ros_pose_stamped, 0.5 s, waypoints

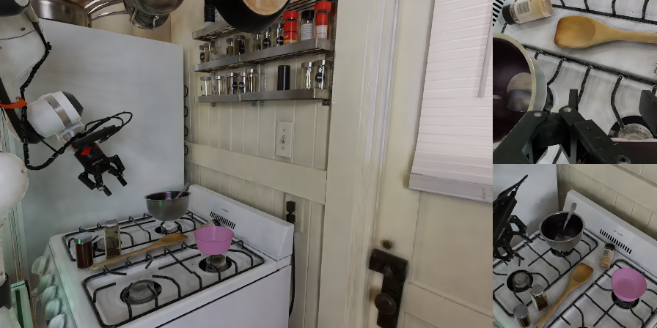R 346 323 207, 45 -39 -81, -89 -32 -33, 57. Camera 77 -646 463, 64 75 -18, 76 -64 2
pose: {position: {x: 0.3456, y: 0.3230, z: 0.2069}, orientation: {x: 0.752, y: -0.582, z: 0.311, w: 0.019}}
gripper: {position: 0.0571}

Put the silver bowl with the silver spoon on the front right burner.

pose: {position: {x: 0.4303, y: 0.3561, z: 0.2175}, orientation: {x: 0.707, y: -0.687, z: 0.142, w: -0.093}}
gripper: {position: 0.0574}
